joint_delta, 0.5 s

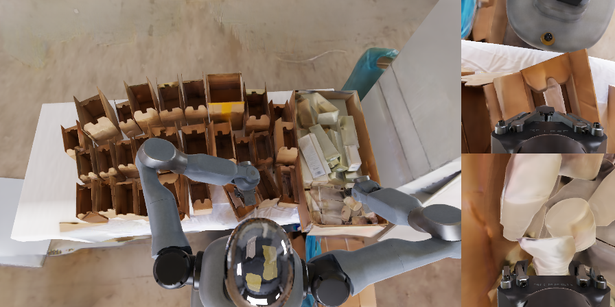R joints -119 -26 38 99 -81 23 -18, 414 -528 121, 31 -25 -92, -26 90 -33, 62. L joints 148 69 -91 -108 3 13 62, 333 12 148, 1 -1 -100, -26 97 -1, 0. Camera 4 54 1440, 39 3 -92, 7 -100 0

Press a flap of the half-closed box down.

R501501499500498500501490 L536527515492518544484500
